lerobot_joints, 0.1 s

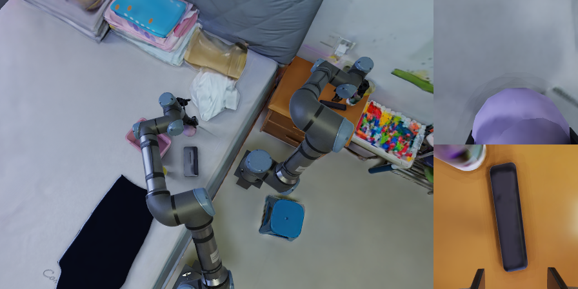R joints -188 -110 -99 -60 90 73, -209 -906 104, 0 0 -100, -16 99 0, 58. L joints -136 -147 -44 -89 79 11, 419 -360 48, -26 -2 -97, -80 -56 22, 75. Camera 46 -6 1445, 13 -24 -96, -88 -48 0
{"right_j1.pos": -187.6, "right_j2.pos": -110.4, "right_j3.pos": -99.3, "right_j4.pos": -60.3, "right_j5.pos": 90.3, "right_j6.pos": 72.8, "right_grip.pos": 66, "left_j1.pos": -135.9, "left_j2.pos": -146.7, "left_j3.pos": -44.3, "left_j4.pos": -88.8, "left_j5.pos": 78.5, "left_j6.pos": 10.7, "left_grip.pos": 85}

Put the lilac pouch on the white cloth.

{"right_j1.pos": -187.6, "right_j2.pos": -110.4, "right_j3.pos": -99.3, "right_j4.pos": -60.3, "right_j5.pos": 90.3, "right_j6.pos": 72.8, "right_grip.pos": 66, "left_j1.pos": -135.8, "left_j2.pos": -146.9, "left_j3.pos": -44.4, "left_j4.pos": -88.5, "left_j5.pos": 78.5, "left_j6.pos": 10.7, "left_grip.pos": 100}
